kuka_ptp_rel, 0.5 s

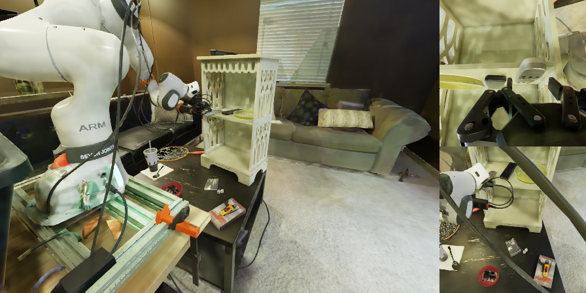R joints 47 53 -27 -109 53 206 -4, 731 117 437, 78 -22 -58, 27 96 -1, 62. Camera -204 -507 674, 79 45 -41, 49 -87 0

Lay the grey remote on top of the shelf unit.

PTP_REL {A1 0.55, A2 2.63, A3 -1.61, A4 2.76, A5 1.18, A6 -1.90, A7 0.51}
